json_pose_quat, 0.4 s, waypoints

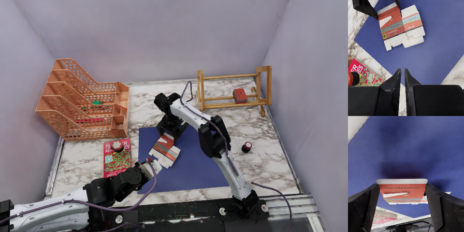R 360 -12 38, 0 -1 -100, -61 -79 1, 78. L 163 85 131, 66 -55 -52, -74 -59 -32, 6. Camera -127 -18 934, 56 -2 -83, -7 -100 -2
{"right": {"position": [0.360, -0.012, 0.038], "rotation": [0.006, 0.946, -0.324, 0.001], "gripper": 0.078}, "left": {"position": [0.163, 0.085, 0.131], "rotation": [0.077, 0.747, -0.447, 0.485], "gripper": 0.006}}

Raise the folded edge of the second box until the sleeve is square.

{"right": {"position": [0.357, 0.000, 0.025], "rotation": [0.006, 0.919, -0.395, -0.004], "gripper": 0.073}, "left": {"position": [0.192, 0.060, 0.075], "rotation": [0.085, 0.722, -0.437, 0.529], "gripper": 0.000}}
